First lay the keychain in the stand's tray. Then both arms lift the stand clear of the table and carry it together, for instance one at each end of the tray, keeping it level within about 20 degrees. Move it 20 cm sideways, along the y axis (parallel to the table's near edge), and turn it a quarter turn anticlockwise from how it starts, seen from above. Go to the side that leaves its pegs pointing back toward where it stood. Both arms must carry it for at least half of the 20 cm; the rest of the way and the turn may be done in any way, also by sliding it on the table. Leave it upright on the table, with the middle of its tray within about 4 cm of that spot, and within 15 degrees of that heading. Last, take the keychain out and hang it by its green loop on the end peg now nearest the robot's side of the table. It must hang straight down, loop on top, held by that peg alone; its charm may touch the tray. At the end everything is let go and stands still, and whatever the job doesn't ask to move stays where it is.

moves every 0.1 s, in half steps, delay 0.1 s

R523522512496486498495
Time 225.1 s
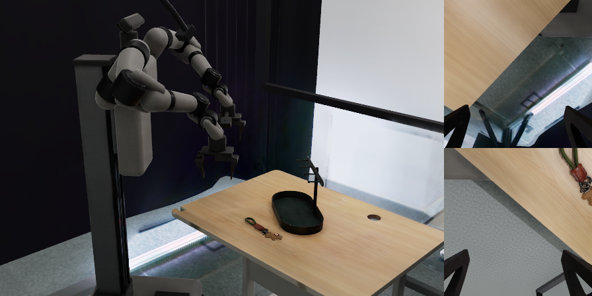C520 R497672643501600498600499492089e440586595 L505671736502600500400502508089e455584794

R546544524492470497494
R558564539488460501488
R558568543488456503492
R566566544488456501488
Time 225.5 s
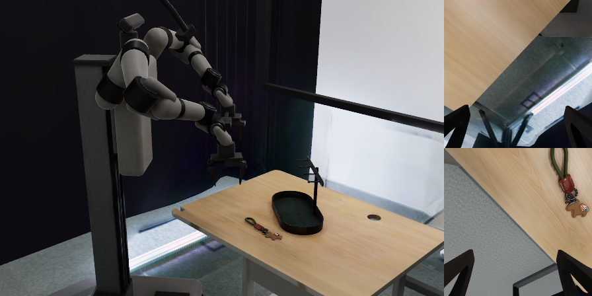C520 R509682647506599491599496516075e449592599 L505671736502600500400502508089e455584794

R566566542488456499492
R562570545486456499488
R558570545486456501493
R552568542488458503488
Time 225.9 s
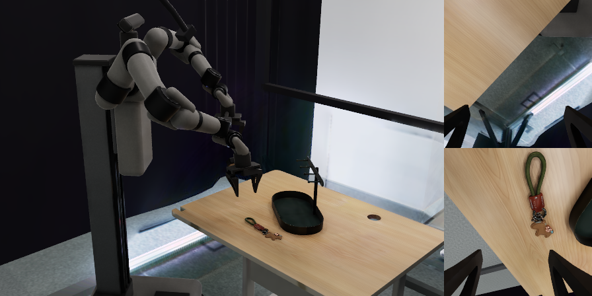C520 R526696654514598483587496549058e462601609 L505671736502600500400502508089e455584794

R549562538488462501492
R534544527492474501495
R522530526496482500500
R511516515498492500500
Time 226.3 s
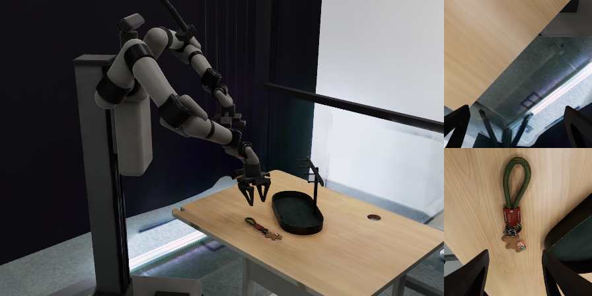C520 R532703658517596480577500563051e468607615 L505671736502600500400502508089e455584794

R503510508
R498504504
R498504504
R498504504
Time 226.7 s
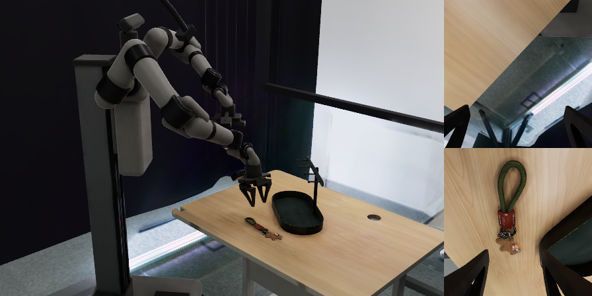C520 R533704659517596479577500564051e468607616 L505671736502600500400502508089e455584794

R500504502
R500504502
hold
hold
hold
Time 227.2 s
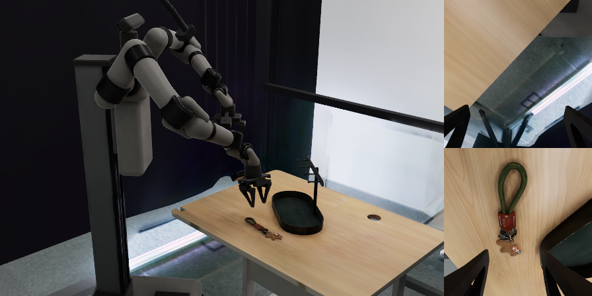C520 R532705659517596479577500563051e468609616 L505671736502600500400502508089e455584794

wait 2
R499522492
R497544484
R494562480502502500495
R497564486504502498495
R503554492
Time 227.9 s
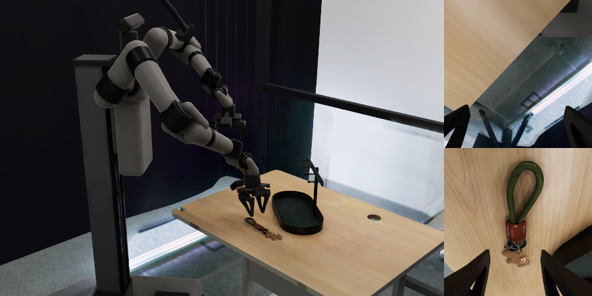C520 R531715654515596478579502562046e468613617 L505671736502600500400502508089e455584794

R506544497
R508530503
R508520505
R509510507
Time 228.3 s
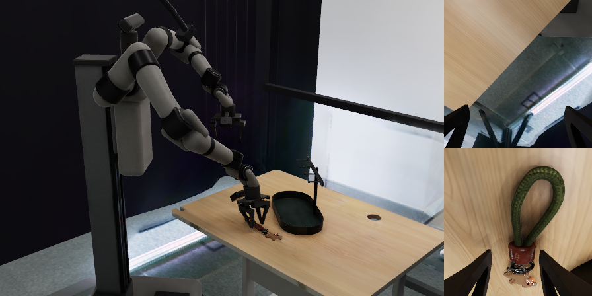C520 R531722652515596478579502562046e468617619 L505671736502600500400502508089e455584794

R508504505
R508500505
R508498505
R506498505
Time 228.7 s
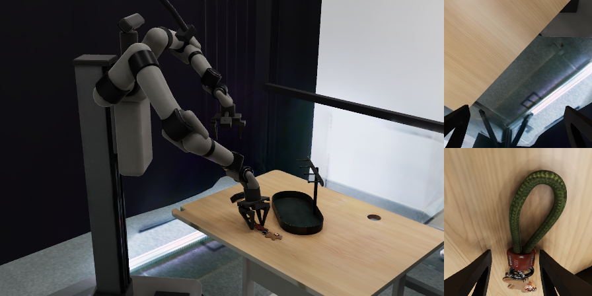C520 R532723652515596478579502562046e468618620 L505671736502600500400502508089e455584794

R506498505
R506498505
R504498504
R502500502
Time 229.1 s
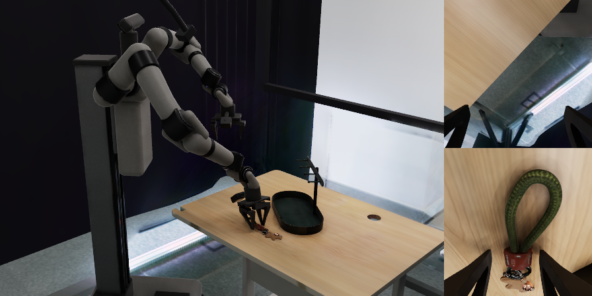C520 R532723653516596479578500562046e468618620 L505671736502600500400502508089e455584794

R502500502
hold
hold
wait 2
R500500500500500500460
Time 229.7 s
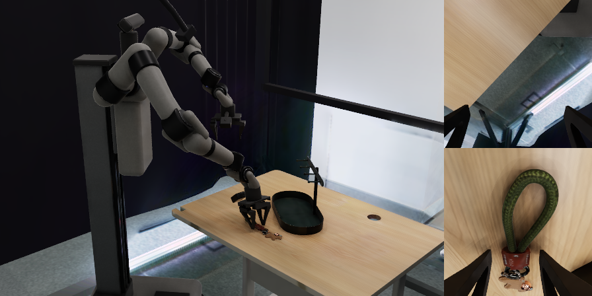C520 R532723653517596479578500562046e468618620 L505671736502600500400502508089e455584794

R500500500500500500460
R500500500500500502469
R500500500500500502477
R500500500500500500477
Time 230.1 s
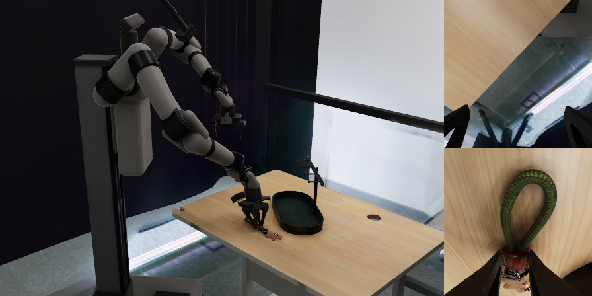C520 R533723653516596479578500563025e468618620 L505671736502600500400502508089e455584794

R498500500498500500477
R502468498499506494490
R508438497499514490490
R513414493499522484490
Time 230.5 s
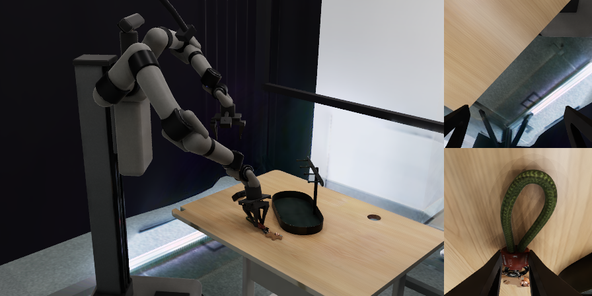C520 R534718655521596480580495559025e468616618 L505671736502600500400502508089e455584794

R519408482496528480490
R516414479494532478490
R520418480496536478490
R537434489498536476490
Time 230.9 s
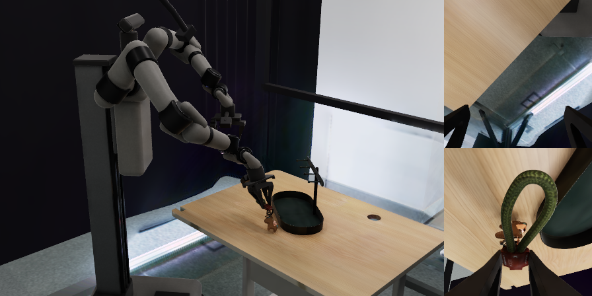C520 R541699653534590474589479541025e468611616 L505671736502600500400502508089e455584794

R549448492498536476490
R562472503498532478490
R569490508498530482490
R559506509499526486490
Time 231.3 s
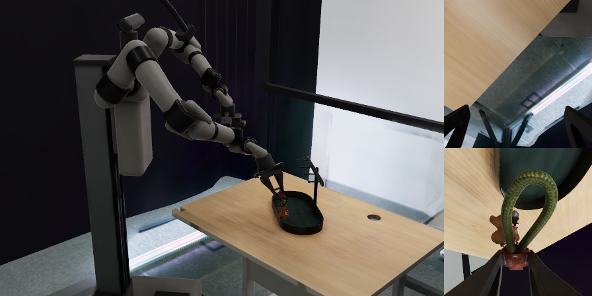C520 R554691651543583464590462521025e471613622 L505671736502600500400502508089e455584794

R549510512501520488490
R535508511501512492490
R525504506501508494490
R514500503
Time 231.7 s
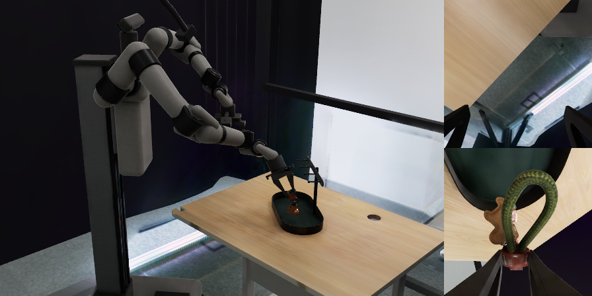C520 R562693653544581460590457511025e475618630 L505671736502600500400502508089e455584794

R508498501
R504498500
R504496498
R504496498
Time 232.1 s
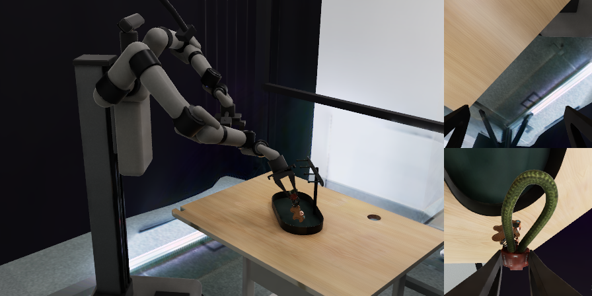C520 R562693653544581460590457511025e476618631 L505671736502600500400502508089e455584794

R504496498
R502498498
hold
hold
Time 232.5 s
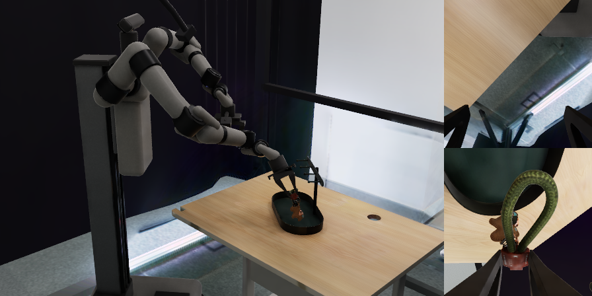C520 R562693653544580460589456511025e476618631 L505671736502600500400502508089e455584794

hold
hold
hold
hold
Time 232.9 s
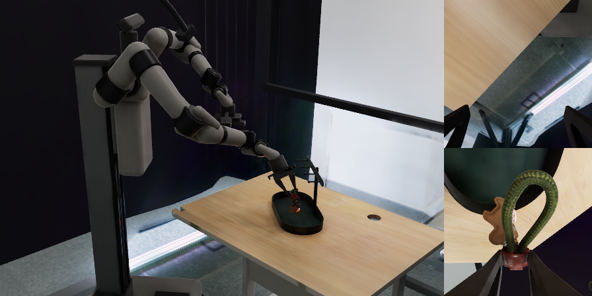C520 R562693653544580460589456511025e476618631 L505671736502600500400502508089e455584794

hold
hold
hold
hold
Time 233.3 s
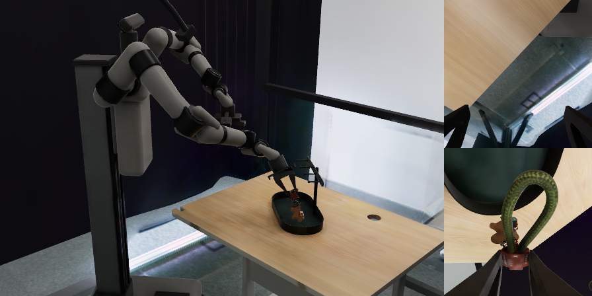C520 R562693653544580460589456511025e476618631 L505671736502600500400502508089e455584794

hold
hold
hold
hold
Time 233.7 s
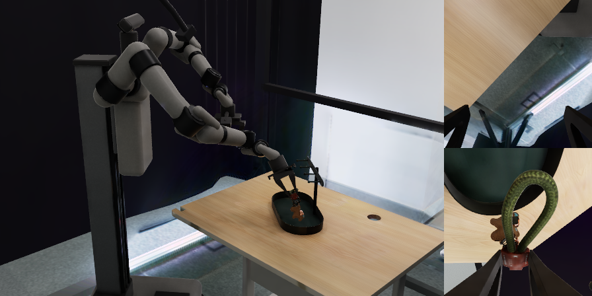C520 R562693653544580460589456511025e476619631 L505671736502600500400502508089e455584794

hold
hold
hold
hold
